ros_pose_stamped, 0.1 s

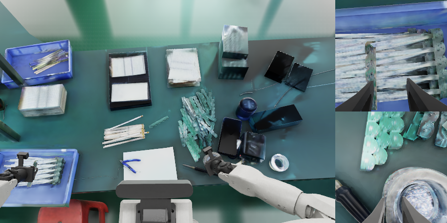R 423 -255 39, 44 24 -86, 49 -87 0, 21. L 371 640 132, 48 -2 -88, -7 -100 -1, 40. Camera 32 -32 1368, 47 0 -88, -1 -100 0
right_pose: {position: {x: 0.4233, y: -0.2549, z: 0.0395}, orientation: {x: -0.934, y: -0.245, z: -0.254, w: 0.064}}
right_gripper: {position: 0.0206}
left_pose: {position: {x: 0.3706, y: 0.6404, z: 0.1315}, orientation: {x: 0.968, y: -0.036, z: 0.247, w: 0.002}}
left_gripper: {position: 0.0398}

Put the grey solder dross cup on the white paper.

right_pose: {position: {x: 0.4241, y: -0.2547, z: 0.0460}, orientation: {x: -0.934, y: -0.244, z: -0.254, w: 0.063}}
right_gripper: {position: 0.0000}
left_pose: {position: {x: 0.3706, y: 0.6404, z: 0.1316}, orientation: {x: 0.968, y: -0.036, z: 0.247, w: 0.002}}
left_gripper: {position: 0.0404}
